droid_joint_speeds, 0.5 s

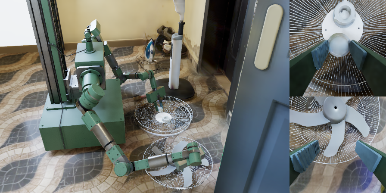R joints 138 -40 -102 -65 69 109 -111, 498 -571 146, 11 37 -92, 95 25 21, 74. L joints -111 -89 144 -105 -17 97 -5, 460 87 62, 20 -27 -94, -81 -58 -1, 43. Camera 123 -1551 1311, 11 82 -56, 99 -14 0

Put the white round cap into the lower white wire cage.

[0.00, 0.00, 0.00, 0.00, 0.00, 0.00, 0.00, 0.14, 0.09, -0.04, 0.01, 0.12, 0.10, -0.14, 0.05, 1.00]
